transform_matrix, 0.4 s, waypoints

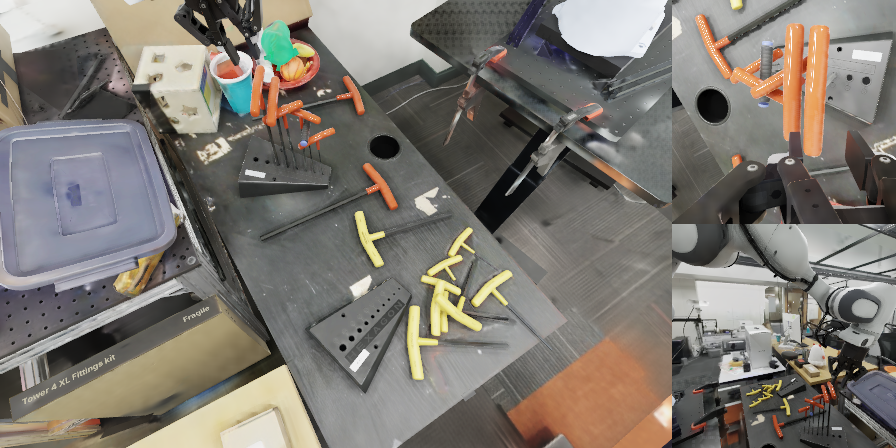R 574 -331 304, -16 25 -95, 71 -65 -29, 34. Camera 808 145 706, -30 -33 -89, -74 67 0
matrix: 0.689 0.707 -0.157 0.574 0.720 -0.646 0.254 -0.331 0.078 -0.288 -0.954 0.304; gripper: 0.034

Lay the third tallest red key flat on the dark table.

matrix: 0.683 0.714 -0.152 0.568 0.724 -0.636 0.268 -0.317 0.095 -0.293 -0.951 0.260
